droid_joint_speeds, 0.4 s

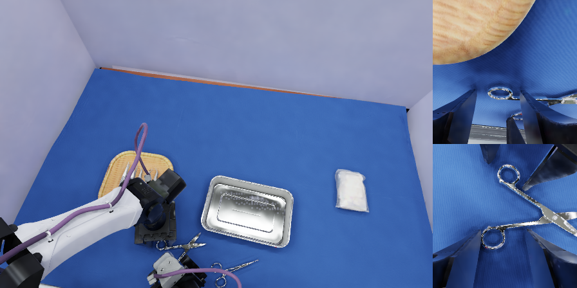R joints 80 107 42 28 24 14, 135 102 20, 53 65 -55, 79 -61 4, 51. L joints -29 101 55 -48 1 -45, 197 161 14, -7 2 -100, 26 -96 -4, 50. Camera 143 -1 749, 45 7 -89, 17 -99 0

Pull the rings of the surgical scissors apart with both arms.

[0.03, -0.40, 0.03, -0.49, 0.10, 0.08, 0.42, -0.11, -0.09, 0.22, -0.30, 0.02, -0.18, 0.42]
